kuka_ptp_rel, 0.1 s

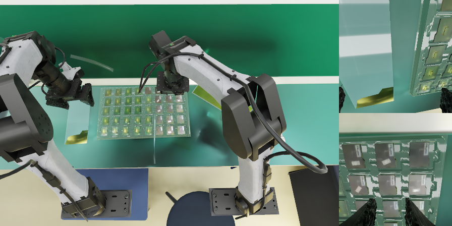R joints 31 121 96 -59 0 33, 362 -7 63, 9 5 -100, -3 -100 -5, 30. L joints 18 117 89 -77 8 19, 314 308 70, -19 -21 -96, 1 -98 21, 94. Camera 25 11 722, 36 -1 -93, -2 -100 1

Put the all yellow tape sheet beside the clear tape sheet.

R: PTP_REL {A1 -1.91, A2 0.77, A3 1.28, A4 -1.14, A5 0.07, A6 2.10}
R: GRIP(34.7)
L: PTP_REL {A1 -2.09, A2 -0.17, A3 -0.51, A4 0.49, A5 0.60, A6 -2.05}
